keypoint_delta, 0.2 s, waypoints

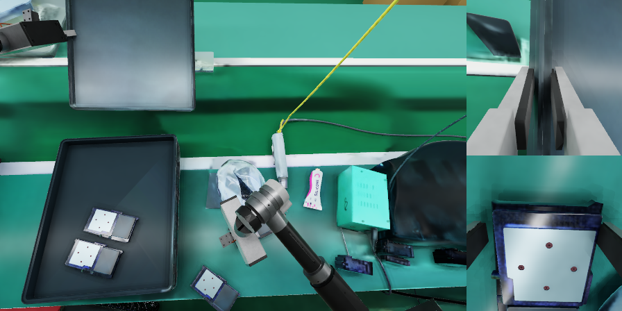R 43 721 76, 0 100 1, -44 -1 90, 65. L -414 454 549, 29 52 80, 93 -34 -12, 9. Camera 741, 3 91 42, 100 -4 0

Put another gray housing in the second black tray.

R508499489482500535518501462 L500500500492503501509497499
